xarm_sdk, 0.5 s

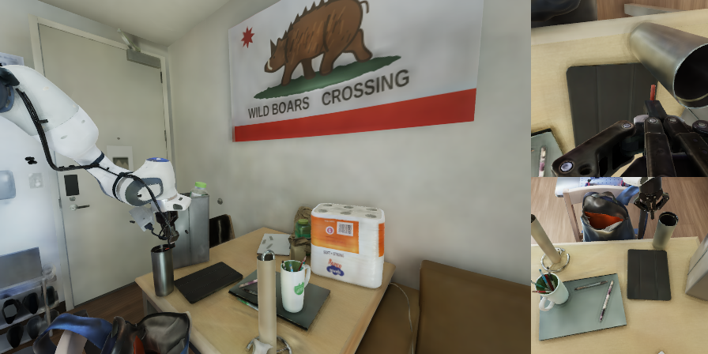R 580 180 223, 16 21 -97, 8 97 22, 2. Camera 230 -623 568, 74 66 -11, 66 -75 -2
arm.set_servo_cartesian([579.6, 179.9, 223.4, 167.1, 7.9, 173.5])
arm.set_gripper_position(20)

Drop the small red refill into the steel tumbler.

arm.set_servo_cartesian([570.2, 231.7, 221.5, 166.8, 7.5, 176.0])
arm.set_gripper_position(1)
